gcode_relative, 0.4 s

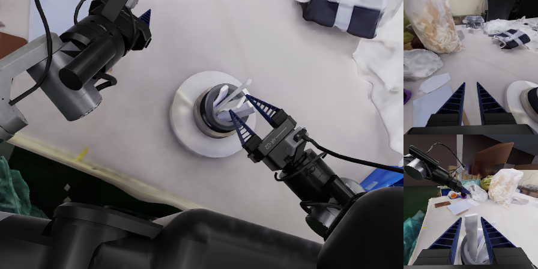R 319 21 256, 50 86 -9, 86 -49 10, 48. L 458 278 221, 87 -24 -44, -27 -96 0, 30. Camera 93 230 849, 22 -23 -95, 27 -92 29

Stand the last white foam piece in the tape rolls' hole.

T1 G91 G1 X-1.7 Y-38.6 Z16.5 A-2.0 B2.9 C-2.7 S48.7
T2 G91 G1 X0.0 Y0.0 Z0.0 A0.0 B0.0 C0.0 S30.5
